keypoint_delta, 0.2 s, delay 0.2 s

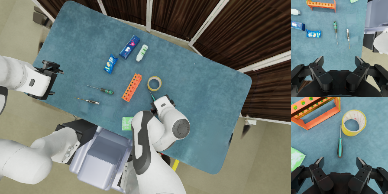R 88 787 -14, -13 97 23, 87 0 49, 85. L -368 565 88, 1 100 3, -40 3 -92, 85. Camera 888, 1 100 5, 100 -1 0

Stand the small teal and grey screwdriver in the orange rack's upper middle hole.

R497520505499500501500500500
